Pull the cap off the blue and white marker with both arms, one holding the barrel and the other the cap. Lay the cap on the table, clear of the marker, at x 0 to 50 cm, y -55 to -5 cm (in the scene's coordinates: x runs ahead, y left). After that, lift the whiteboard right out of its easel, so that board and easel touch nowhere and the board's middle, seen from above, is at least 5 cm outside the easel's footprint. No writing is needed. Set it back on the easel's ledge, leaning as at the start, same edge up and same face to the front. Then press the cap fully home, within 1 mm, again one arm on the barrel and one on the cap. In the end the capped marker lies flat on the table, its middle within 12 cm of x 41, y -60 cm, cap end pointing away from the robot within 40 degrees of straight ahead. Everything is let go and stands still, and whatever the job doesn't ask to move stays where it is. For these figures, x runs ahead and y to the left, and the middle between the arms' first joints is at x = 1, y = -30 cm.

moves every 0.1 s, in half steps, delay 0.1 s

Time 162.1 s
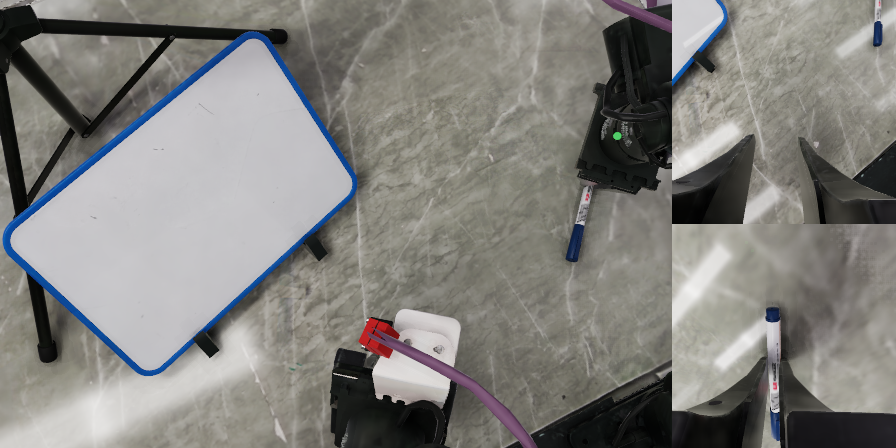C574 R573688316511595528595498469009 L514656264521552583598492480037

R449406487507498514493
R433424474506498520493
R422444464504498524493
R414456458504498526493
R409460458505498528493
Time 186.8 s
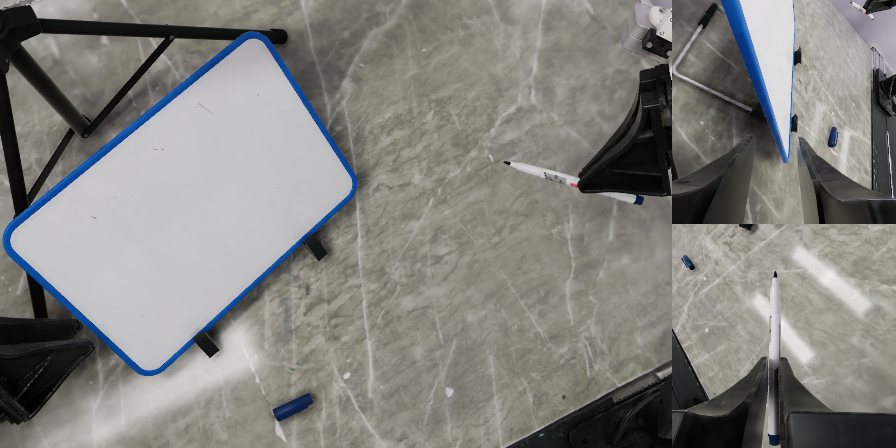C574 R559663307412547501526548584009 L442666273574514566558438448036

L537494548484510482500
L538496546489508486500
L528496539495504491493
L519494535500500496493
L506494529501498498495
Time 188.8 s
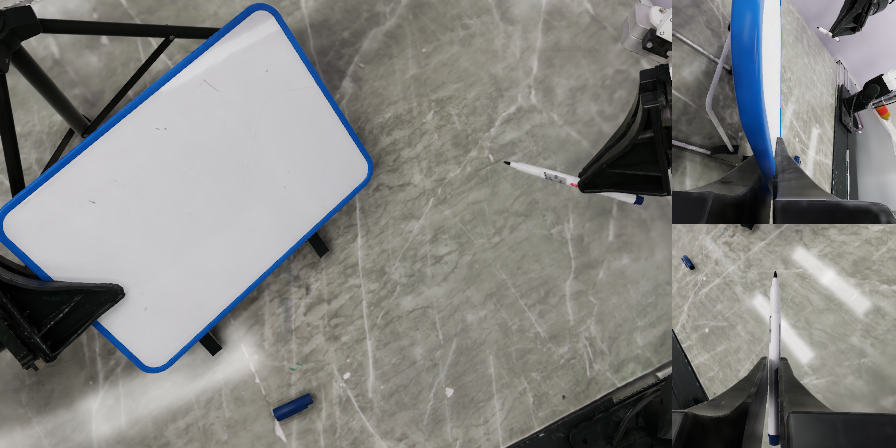C574 R559663307412547501526548584009 L455653278579510560547428450003

L576482434503508499497
L572490438
L569488441506504501497
L568484443508502502497
L564480448512502503498
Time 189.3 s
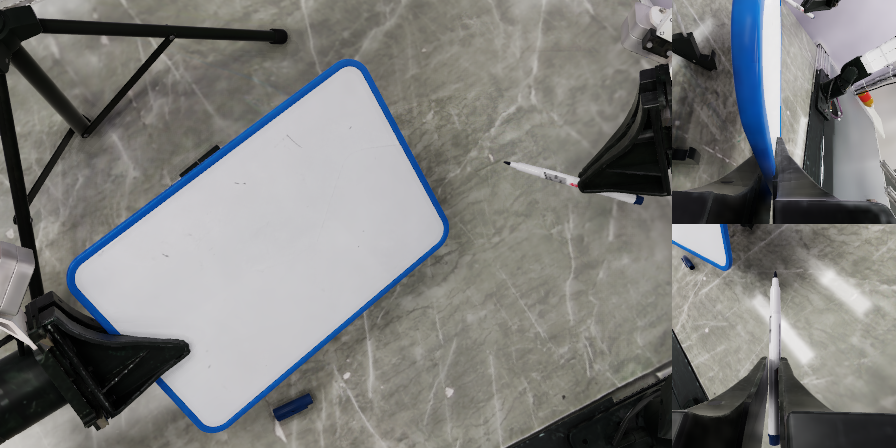C574 R559663307412547501526548584009 L471653266583511554543425449003

L555482457512502503497
L543484465510500502497
L532488473508498502498
L526490477508496502497
L516490483509496500497
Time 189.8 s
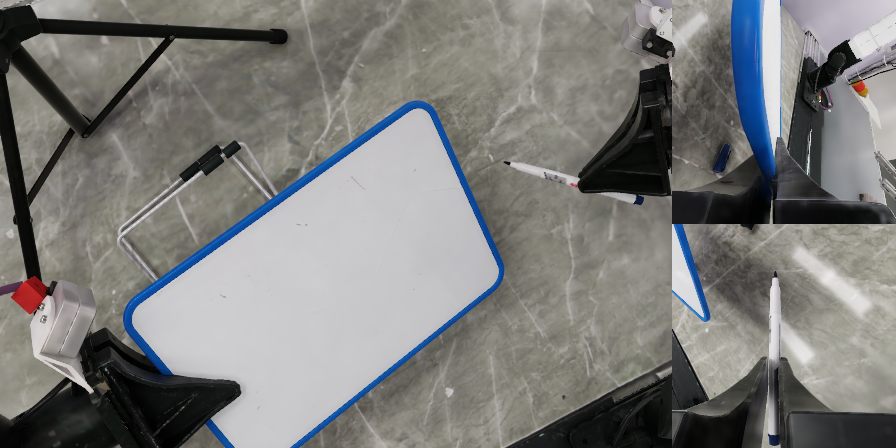C574 R559663307412547501526548584009 L480652259585512551542426447003

L513488486511496501497
L509486489511496501498
L512486488511498501497
L514484484513500501498
L514486484511500501497
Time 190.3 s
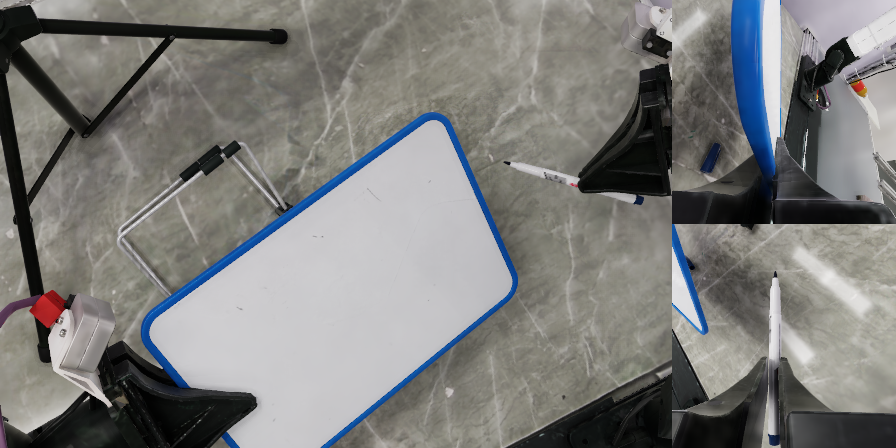C574 R559663307412547501526548584009 L483652256585512551542426448003

L514488484511498501498
L509488489511498501497
L503488493511498501498
L500488496511498501498
L499486497511498501498
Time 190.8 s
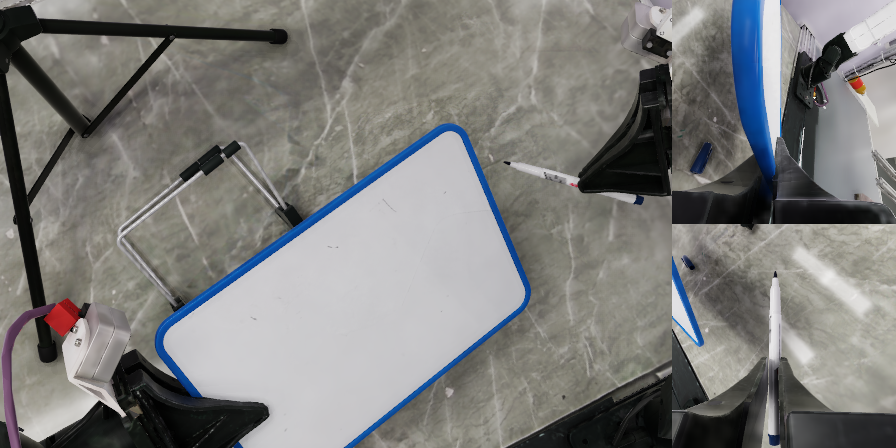C574 R559663307412547501526548584009 L485652255585512551542426448003

L499486497511498501497
L499486497511498501498
L499488497511498501497
L499492497509498500498
L500496500
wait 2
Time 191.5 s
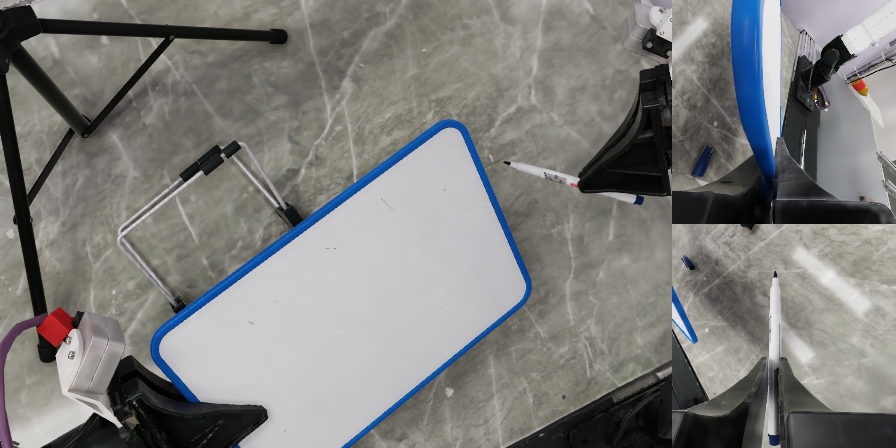C574 R559663307412547501526548584009 L485650254585510552542428444003

hold
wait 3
L475504515497498501497
L452504533
L429504549499494502498
L418500559
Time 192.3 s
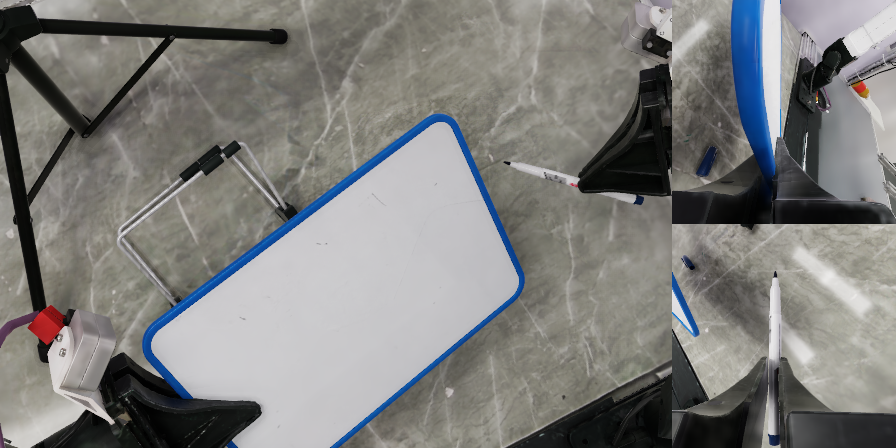C574 R559663307412547501526548584009 L480651258583510555544428447003

L421496556503498503498
L447496535503506503497
L448500531501506503498
L444504531499506502497
L431504541
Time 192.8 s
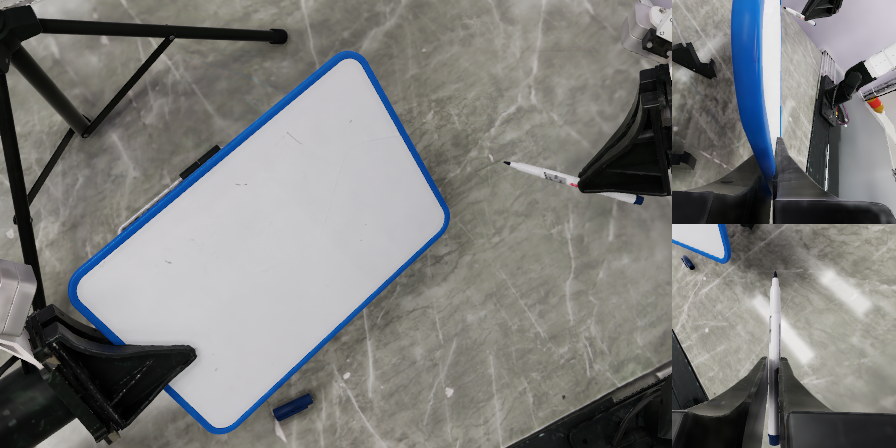C574 R559663307412547501526548584009 L469650267580510559548430448003

L441504532
L442506531498504499497
L444508527496506498497
L432510537496504498497
L445508528496504498497
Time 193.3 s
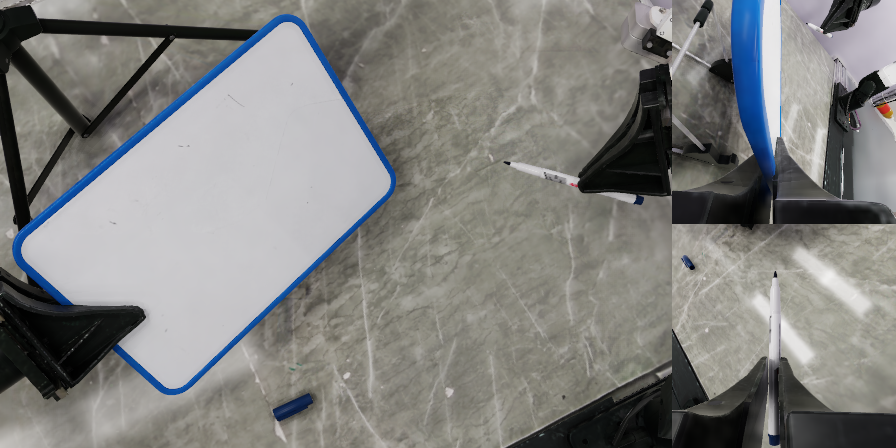C574 R559663307412547501526548584009 L455651277577511563551430450003

L462528516497506497498
L479542502495510496497
L484546501496510494498
L487542500500510496497
L488528501505508498497
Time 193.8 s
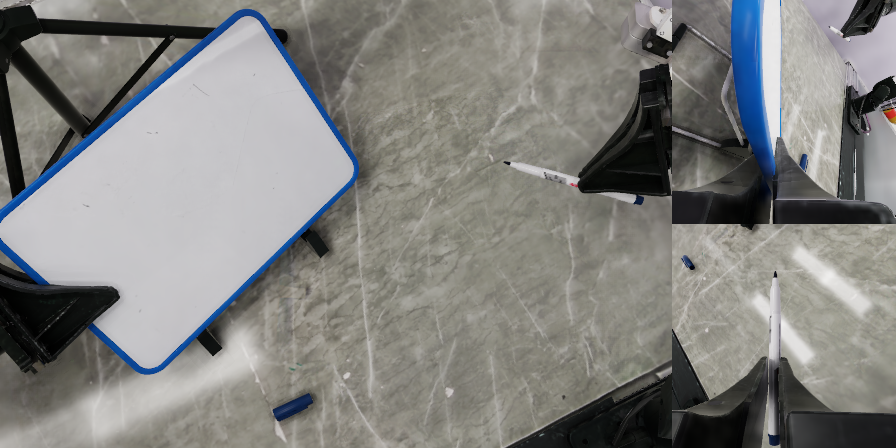C574 R559663307412547501526548584009 L449660281576514564551427454003

L492520498509510500498
L494518495507510499497
L497514492505510498497
L498514490503510497497
L499516488503510497497
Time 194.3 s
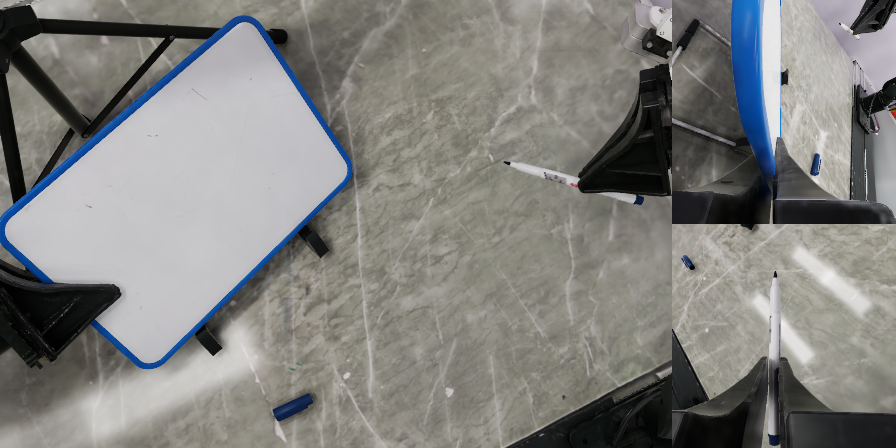C574 R559663307412547501526548584009 L449663282576513564552429452003

L499520488502510496497
L500524487502508496497
L499522488500508496497
L497518488500506496497
L497514488497506497497
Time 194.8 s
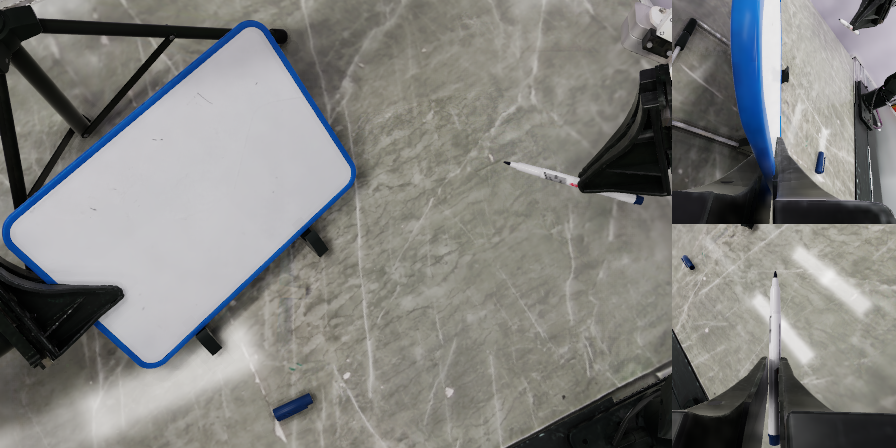C574 R559663307412547501526548584009 L449665282577512562551431450003

L497512488497504497498
L497512488497504497497
L497512488497504497497
L497512488497504497497
L499510488497504497497
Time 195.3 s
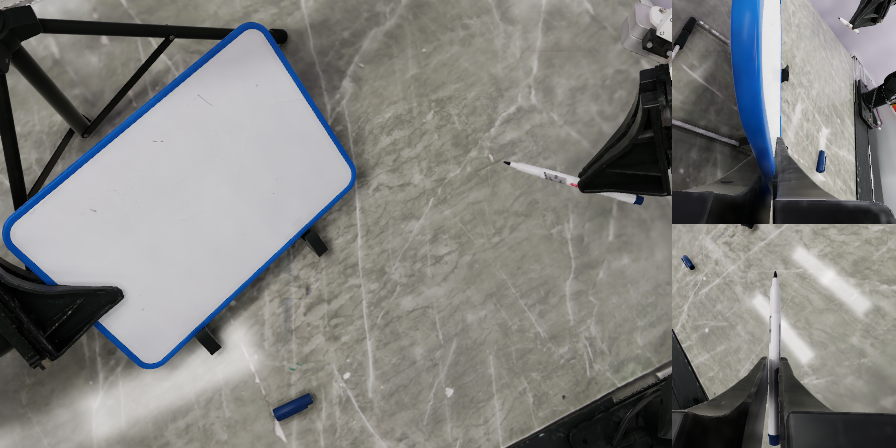C574 R559663307412547501526548584009 L448665282578511562551430449003

L502506492
L502504495
L504502495
L503502497
L503502497
L503502497
L502502496
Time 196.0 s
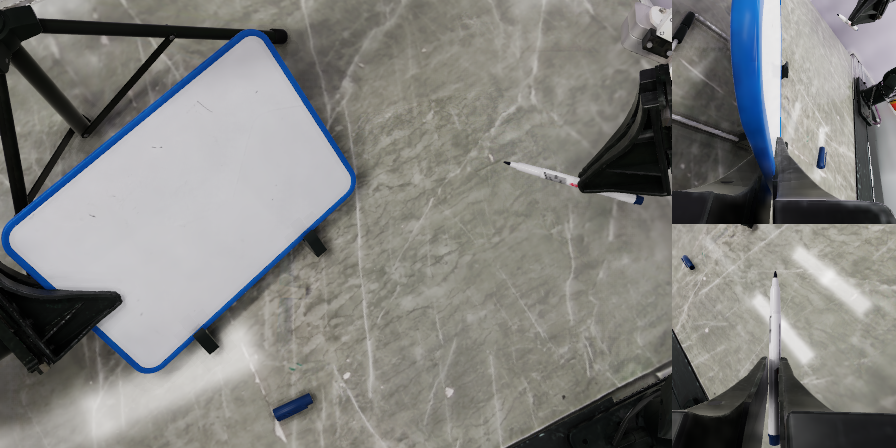C574 R559663307412547501526548584009 L448666281578511561550430449003

hold
hold
hold
hold
hold
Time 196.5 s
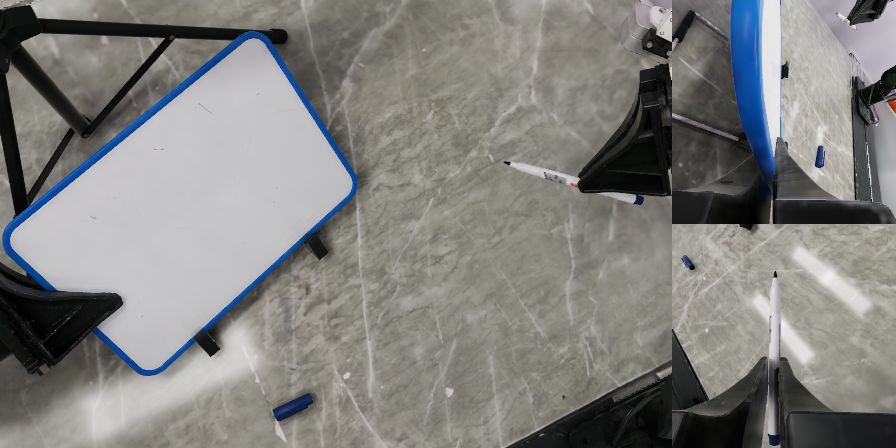C574 R559663307412547501526548584009 L448666280579511561549429449003

hold
L502500501498500499531
L500500500498500499531
L500500500500498500527
L498502504
L498502505
L497502507
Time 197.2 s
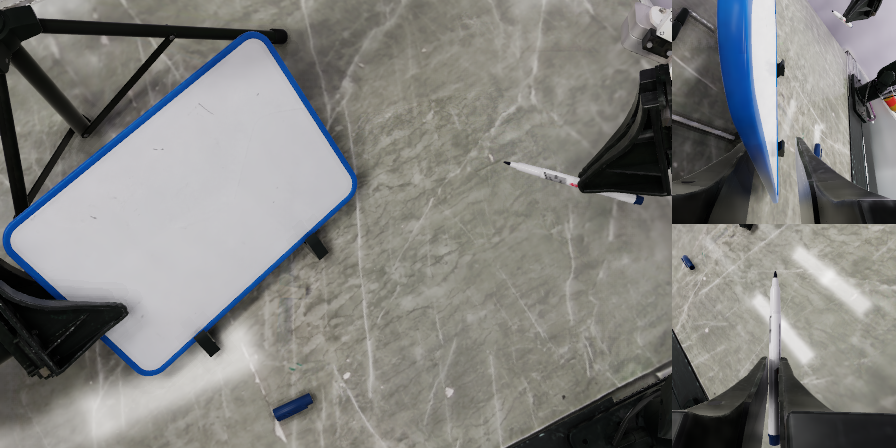C574 R559663307412547501526548584009 L449666280580510559548429448033

L497500507
L480498491505492509500
L462498472509486515500
L443494452516480523507
L433482441522478528507
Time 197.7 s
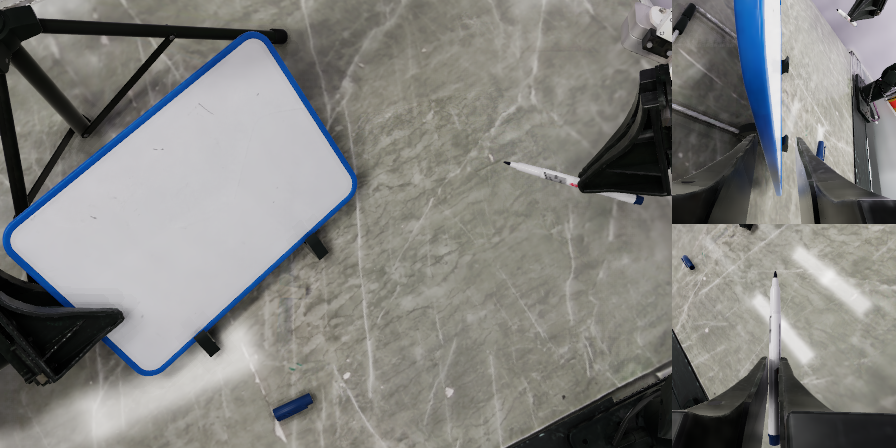C574 R559663307412547501526548584009 L446667277577512562551430450034

L453480459521486525506
L490488449515492520500
L525500437509498513500
L539502425507498510500
L552496438510506516500
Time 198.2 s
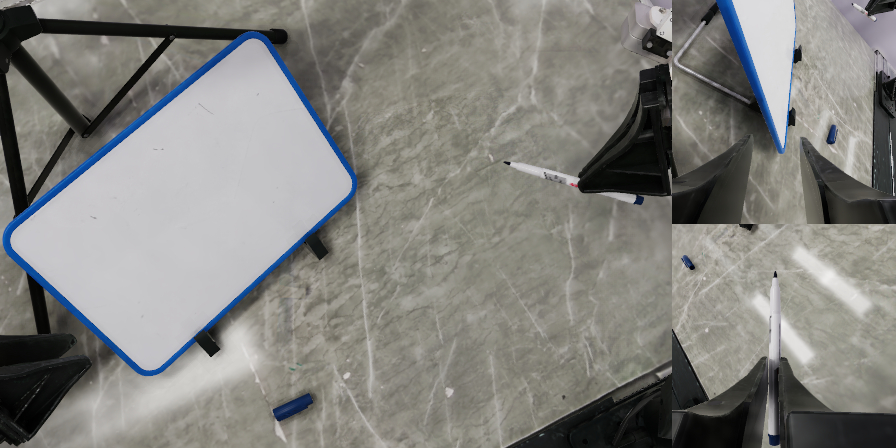C574 R559663307412547501526548584009 L441666266570514570562440449040

L560496455513510524500
L564502466511514525500
L580514475511520529500
L584520486512526536500
L561518493508518530500
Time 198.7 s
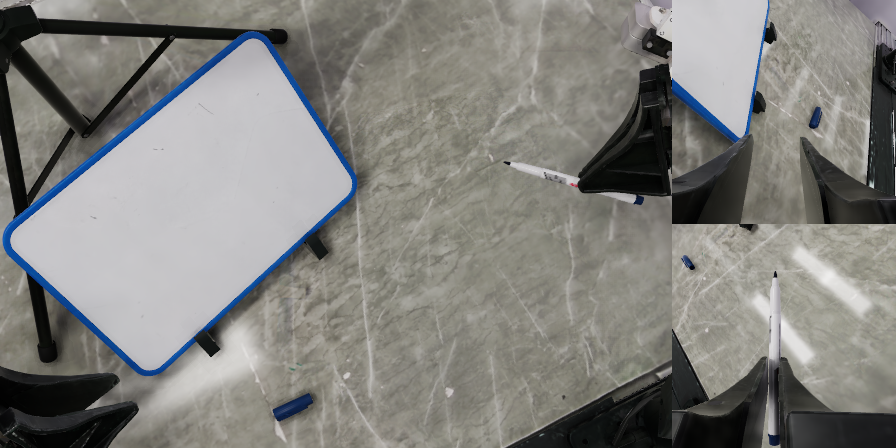C574 R559663307412547501526548584009 L456666258575518563564454438040

L560518494509520533500
L562518495512520536500
L549514498510516531500
L560512499513520534500
L558512502516520538500
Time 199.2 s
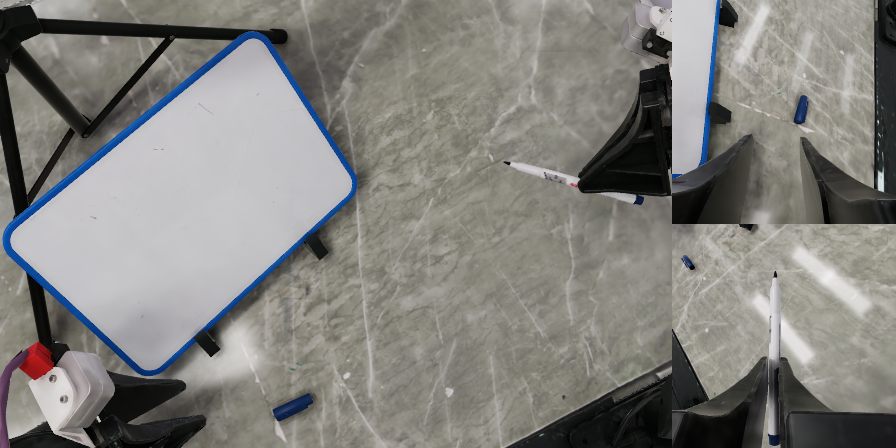C574 R559663307412547501526548584009 L468670256580528553560466428040

L544508505514514531500
L556504508517520534505
L553502513521518536505
L543496516518516532500
L547502513517516530500
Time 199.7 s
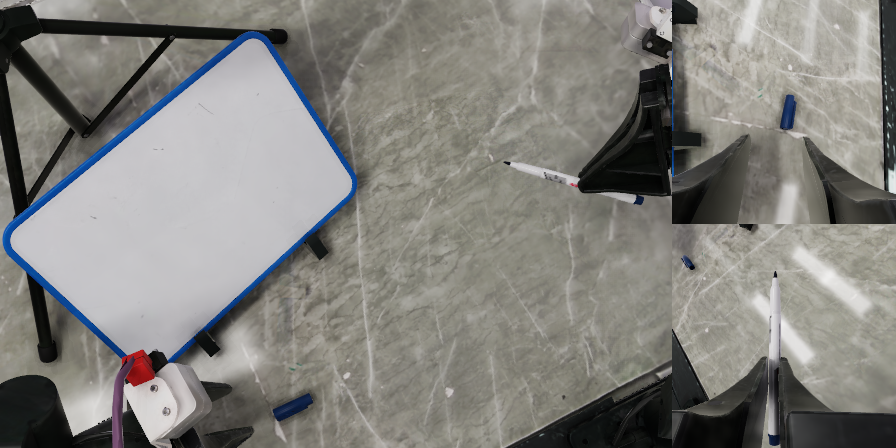C574 R559663307412547501526548584009 L483674253581541541551482416044

L533508515516512527500
L535512516514512526500
L534512513513512524500
L519514515510506518500
L508512517509502513500
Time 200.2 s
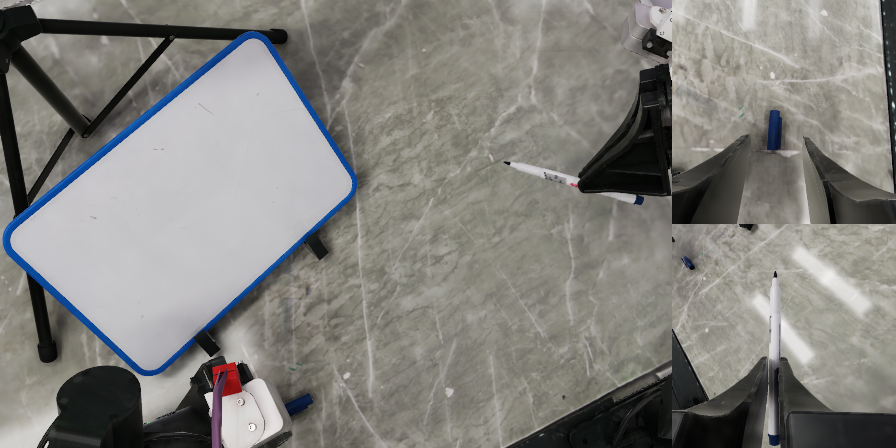C574 R559663307412547501526548584009 L489677253579550537546492412044

L502510519509502509500
L504508520511502505500
L507506519512504503500
L509506515512504503500
L508506512512504503500
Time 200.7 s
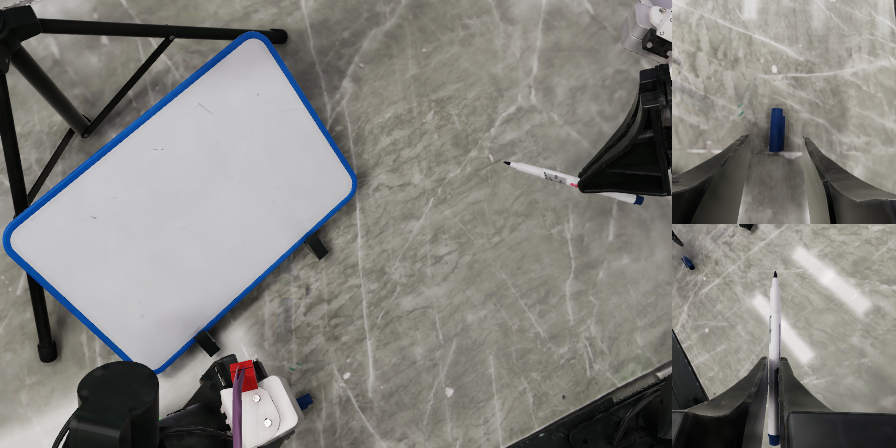C574 R559663307412547501526548584009 L489681254577552536546493412044

L505502509510502502500
L504500506509502504500
L504498506507502503500
L504496506507502503500
L504496506507502503500
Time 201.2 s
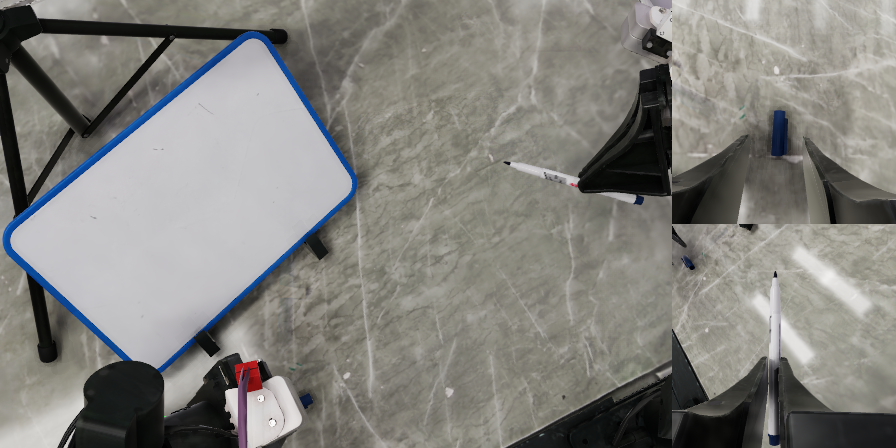C574 R559663307412547501526548584009 L489682255577552537546495411044

L504496506508502502500
L503496503506502501500
L501496503
hold
hold
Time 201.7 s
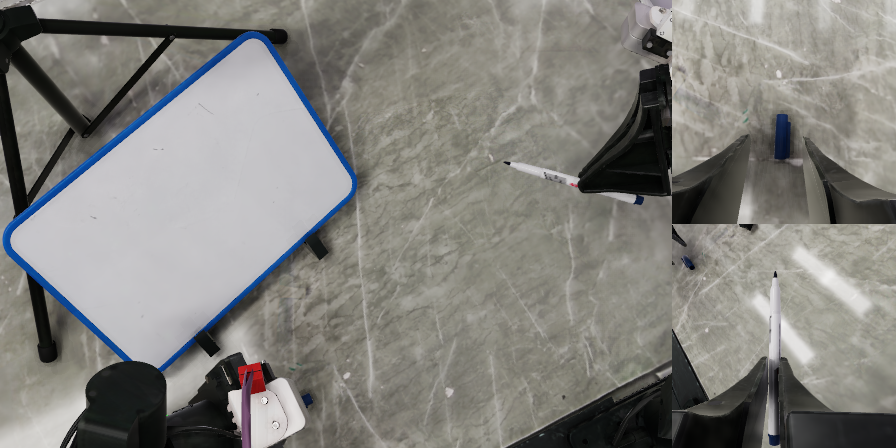C574 R559663307412547501526548584009 L490681255577551538545498411044

hold
L503510497500504500500
L505518498
L508524497500508500500
L509526495498508499500
L508516497498506499500
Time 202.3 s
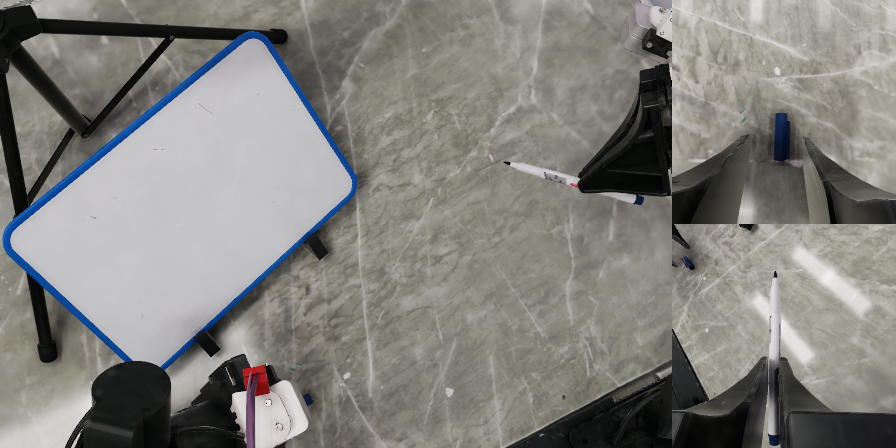C574 R559663307412547501526548584009 L490685255577553537544498410044

L508512497501506498500
L508512497502506496500
L506516496
L504516495
L506508496
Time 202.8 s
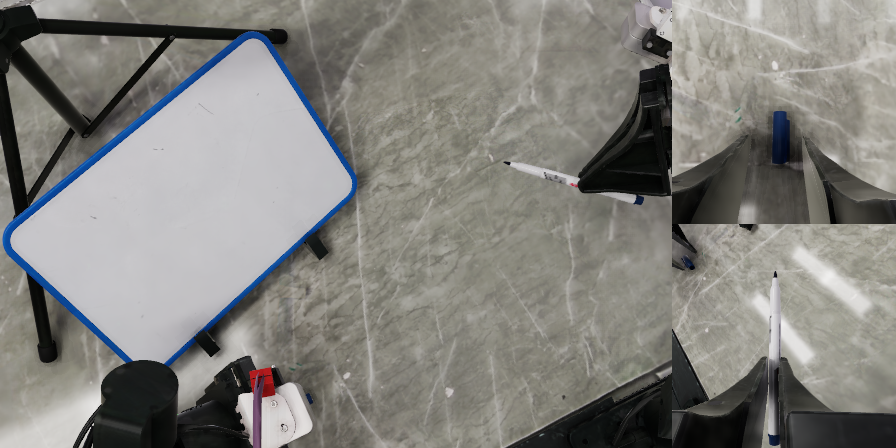C574 R559663307412547501526548584009 L490688255577552536543500410044

L504504495
L505504494495504498500
L503506493495504498500
L503506493495504498500
L503506493495504498500
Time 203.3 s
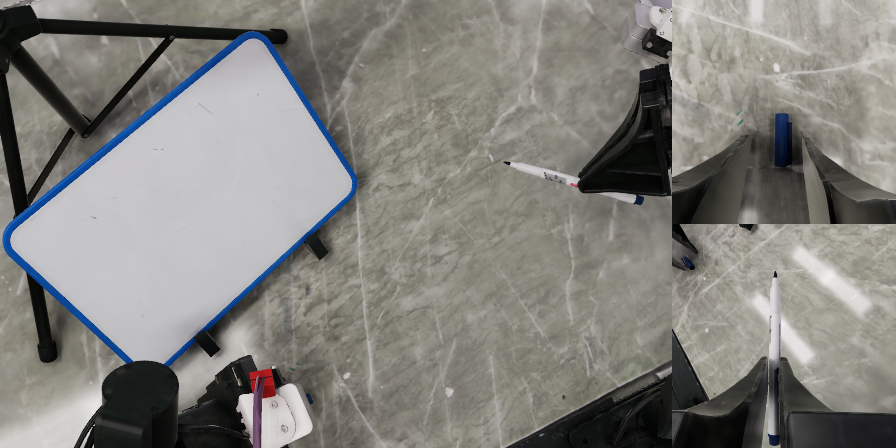C574 R559663307412547501526548584009 L490688256578551536542501409044

L503506493495502498500
L501504494494502499500
L501504494
L498504495
L498504495496500500460
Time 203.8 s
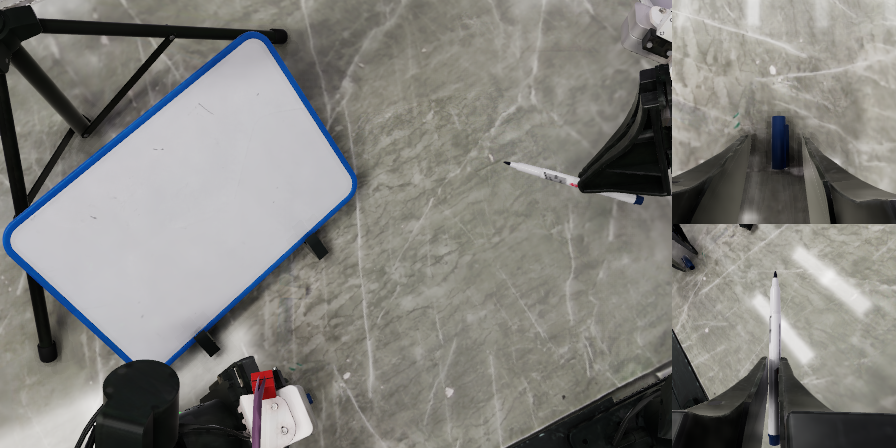C574 R559663307412547501526548584009 L491688255579551535541500409044

L498504495496500500460
L498504495496498500467
L497504497497498501489
L497504497497498501489
L497504497497498501489
R485502484496494500493 L496480498
R469502471491490500493 L496456498
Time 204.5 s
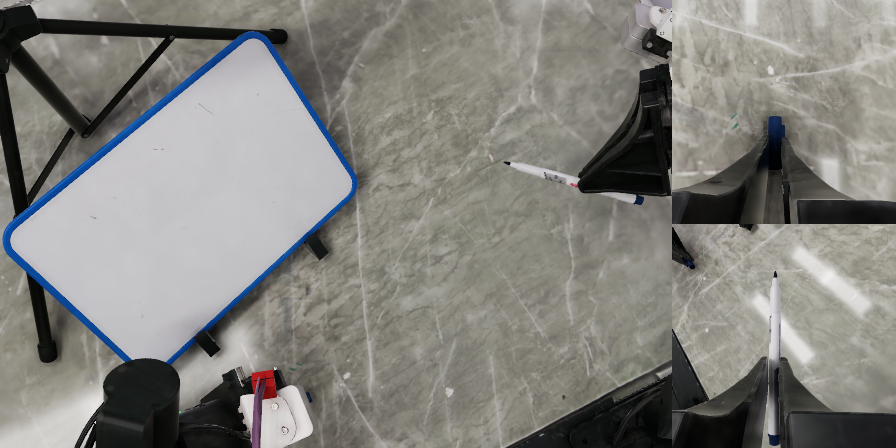C574 R559663307412547501526548584009 L491688255579551534540499408012

R451502449487484500493 L497440503501504503490
R440502433482478501493 L499426517513510501490
R442500434482480501493 L501424531520512500490
R442500434481480502493 L501432531524516500490
R441500431479480503493 L498436528524520500490
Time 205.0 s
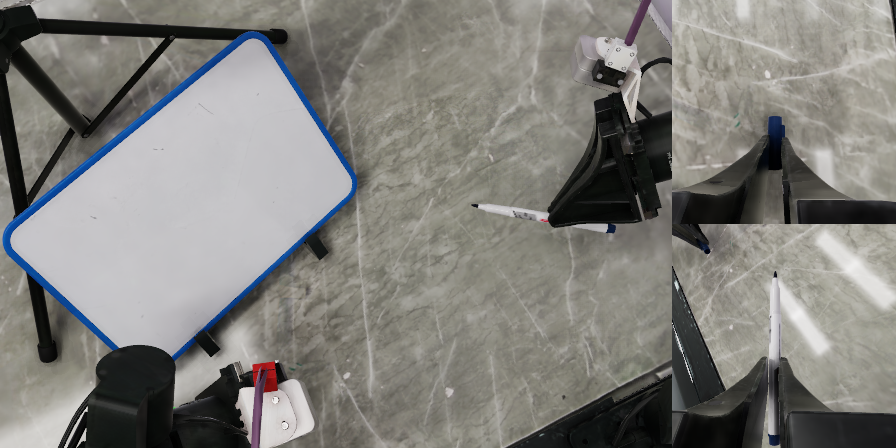C574 R549664296413547484515556582009 L490681255579554529537497407012

R440500433479480503493 L500434529527522499490
R438496434478480505493 L500426533529522498490
R436496433478482505493 L503426532531524499490
R439494437480484506493 L505428528529522498490
R434494437479484508493 L505428528529522498490
